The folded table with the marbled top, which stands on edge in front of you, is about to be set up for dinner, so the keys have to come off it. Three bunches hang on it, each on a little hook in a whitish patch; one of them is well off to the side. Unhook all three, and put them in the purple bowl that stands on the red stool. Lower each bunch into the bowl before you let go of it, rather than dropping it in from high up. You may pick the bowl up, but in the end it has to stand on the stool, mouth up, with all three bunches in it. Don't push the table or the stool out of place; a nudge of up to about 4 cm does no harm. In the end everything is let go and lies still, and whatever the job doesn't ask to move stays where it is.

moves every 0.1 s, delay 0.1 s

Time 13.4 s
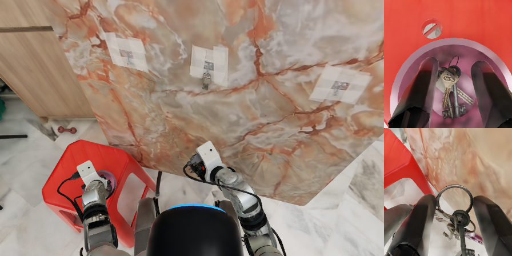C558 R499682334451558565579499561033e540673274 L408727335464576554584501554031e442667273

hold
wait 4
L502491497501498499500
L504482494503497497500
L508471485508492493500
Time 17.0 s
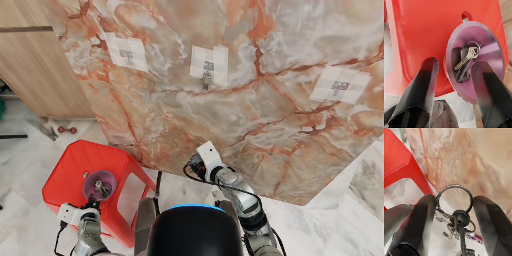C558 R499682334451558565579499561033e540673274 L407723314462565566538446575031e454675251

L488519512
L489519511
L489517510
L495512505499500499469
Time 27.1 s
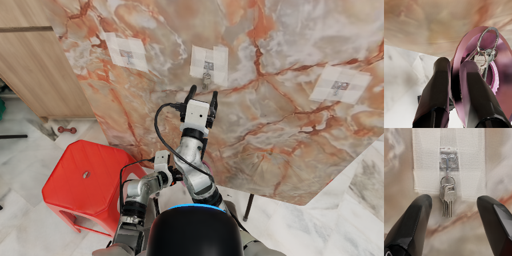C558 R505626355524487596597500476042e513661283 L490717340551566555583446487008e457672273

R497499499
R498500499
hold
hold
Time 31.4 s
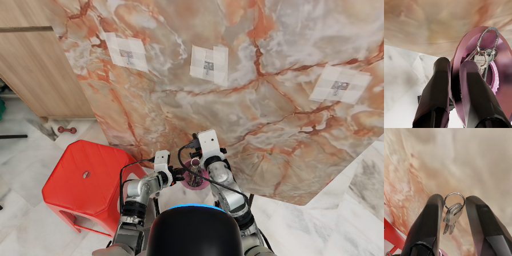C558 R502667348473530591594487532019e532674274 L490717341551566555583446487008e457672273

R492569472471481494490
R494566475475484495490
R497559485483491496490
R498553492489496498490
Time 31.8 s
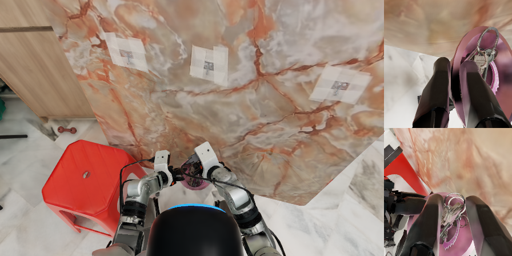C558 R499693338456562564581497559019e540674273 L490717341551566555583446487008e457672273

R499547498493499498490
R501543501495501497490
R500532503494501496490
R500525503491501494490
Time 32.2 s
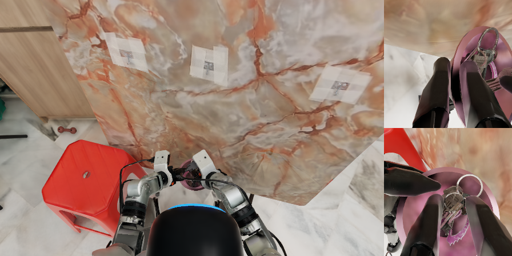C558 R499709336456569557579500561019e540674272 L489717340551566555584447487008e457672273

R501513503494501496514
R502509500496501498513
R502504499499501499511
R501502500
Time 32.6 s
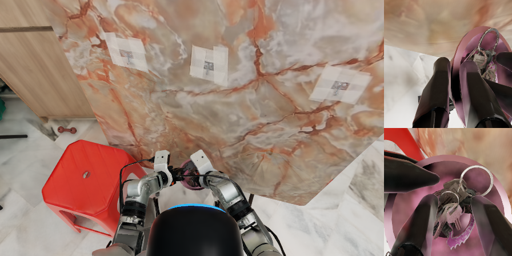C558 R498713337459575553579500562030e538673275 L489717341551566555583447486008e457672273

hold
hold
hold
hold
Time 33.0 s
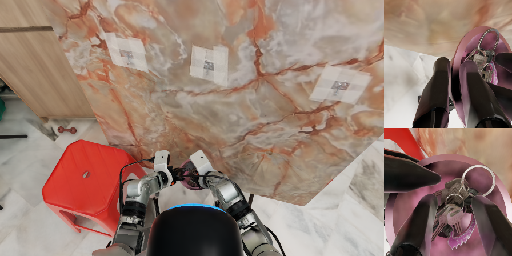C558 R498714337459575552579500562031e537673275 L489717341551566555583447486008e457672273

hold
hold
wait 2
R503491496
R505482493
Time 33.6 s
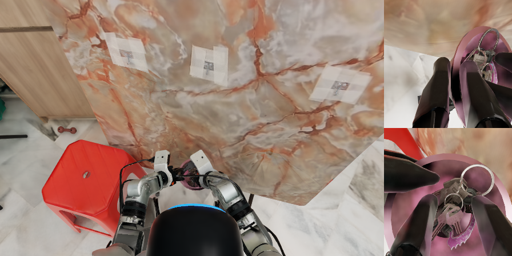C558 R498714337460575553579500561031e538673275 L489717341551566555583447487008e457672273

R513465485501500502540
R520453479502500503540
R531453473507500507528 L488501497500495500493
R539460470510499509509 L476501494500490500493
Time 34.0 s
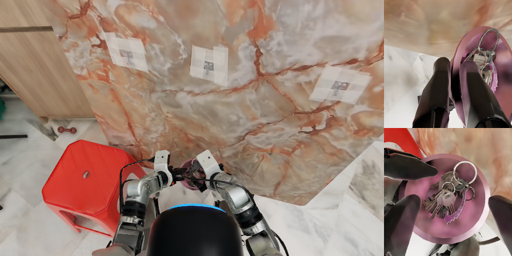C558 R504703332459573554580500560068e543674271 L489717340551566555583446487008e457672272

R534471476510499509500 L461501491500484500493
R522474485510498508500 L452500491501481500493
R510483494507499506500 L441499489501477501493
R505491498504499503500 L434499488501474501493
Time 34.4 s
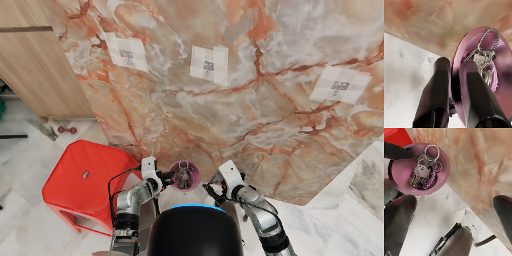C558 R516694323454564561580501560072e553674259 L476718337540566563584446503008e455674265

R499495500 L429499487501472501493
L428499487501471501493
L427500485501470501493
L427501483500470500493
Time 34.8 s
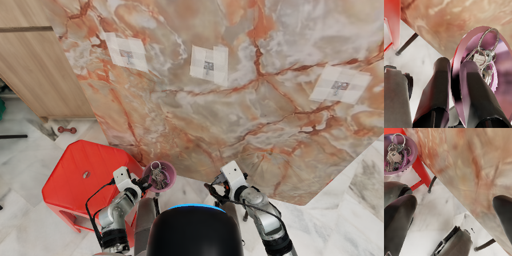C558 R516693323452562563580501560072e554674257 L453718333517566573579446530008e454675257

L425502482500470501493
L425503480500471501493
L425505478499471501493
L425506477498470501493
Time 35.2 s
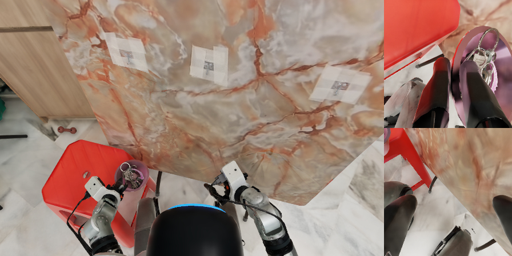C558 R516693323452562562580501561072e554674257 L429718329491565575564445554008e453675255

L429506478498472501493
L434507479498474501492
L450514482498481501493
L465522485498487500493
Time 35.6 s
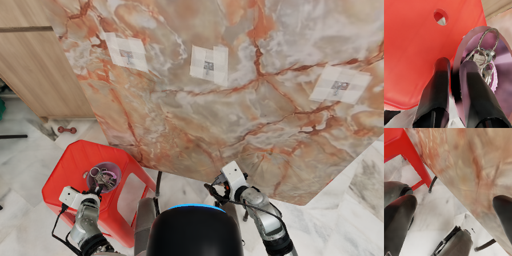C558 R516693323452562562579501561072e554674257 L408720324469565569544446572008e450674258

L480525489498493501493
L487524491498497502493
L493521492498499503493
L492516494498500503493
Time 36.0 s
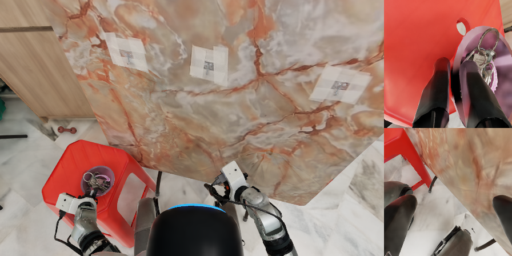C558 R516693323452562562579501561072e554674257 L403727323464566566536445575008e447673262

L494510495498500503493
L493504494497500503493
L495503493497501502514
L496504493497501502512
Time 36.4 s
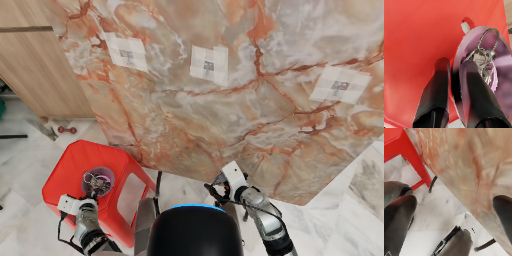C558 R516693323452562562579501561072e554674257 L402730323463565567536444574009e446672263

L496504493497501502509
L496505492496500502500
L497504493496500501500
L498503494
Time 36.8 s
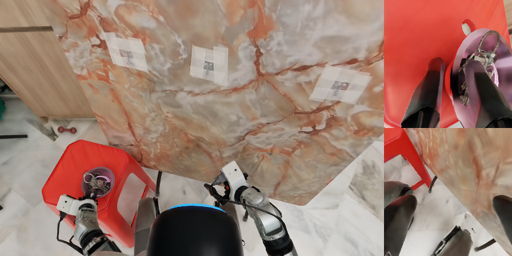C558 R516693323452562562579501561072e554674257 L401730323462565566537445575019e446672263

L500502496
hold
hold
hold
